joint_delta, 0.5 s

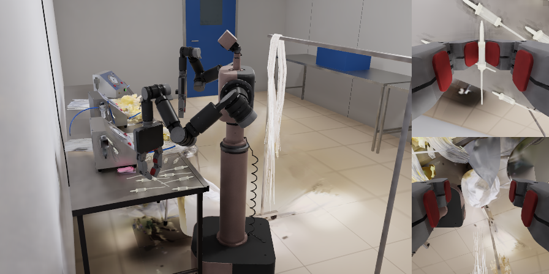R joints -30 61 -125 117 76 -135 -112, 346 -433 124, 4 -1 -100, -2 -100 1, 106. L joints -139 -84 123 -99 -40 133 -10, 405 372 41, 0 -1 -100, -65 -76 0, 10. Torso joints 0. Base. Camera 58 1975 841, 5 -94 -34, -100 -5 0

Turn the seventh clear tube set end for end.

R527492484486519515494416 L506590585396368460936499 B500500500
